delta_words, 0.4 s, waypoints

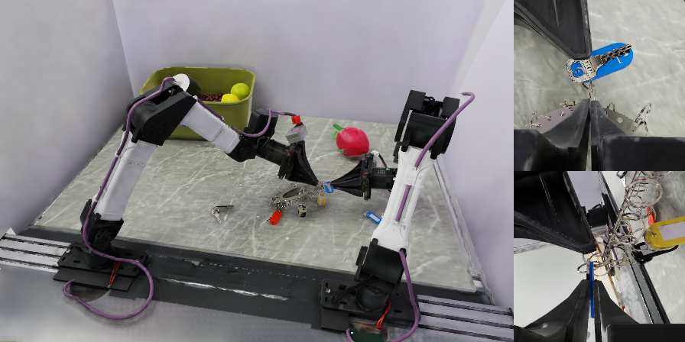R 208 608 709, -94 18 30, 14 98 -16, 4. L 150 603 718, 90 17 -41, -42 -3 -91, 2. Camera 705, 0 62 78, 100 0 0

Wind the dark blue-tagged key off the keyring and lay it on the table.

R right 3 down 26 away 2 tipaway 3 cw 1 tipright 2 close 4 L left 4 down 2 away 16 tipnear 2 ccw 3 tipright 6 close 2
